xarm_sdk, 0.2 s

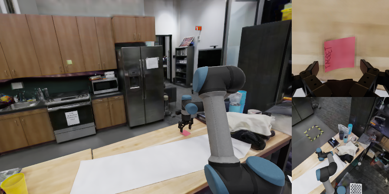R 534 330 37, 0 0 -100, 75 -66 0, 85. Camera -549 255 677, 89 34 -30, 34 -94 -6
arm.set_servo_cartesian([534.2, 329.8, 37.2, 180.0, 0.0, 48.8])
arm.set_gripper_position(849)

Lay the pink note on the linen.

arm.set_servo_cartesian([539.7, 335.6, 33.8, 179.9, 0.0, 49.1])
